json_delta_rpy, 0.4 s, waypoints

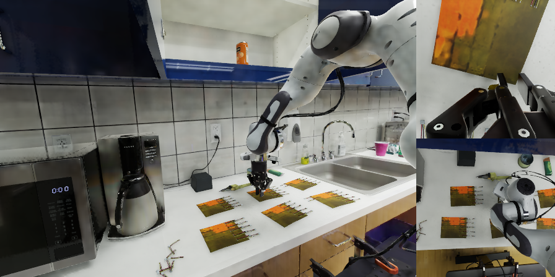R 572 -38 38, -3 1 -100, -98 -21 3, 20. Camera -46 487 424, 91 -39 -13, -40 -91 -5

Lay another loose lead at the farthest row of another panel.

{"arm": {"position": {"x": -34.4, "y": 163.1, "z": 7.9}, "rotation": {"roll": -0.3, "pitch": -1.6, "yaw": 4.1}}}
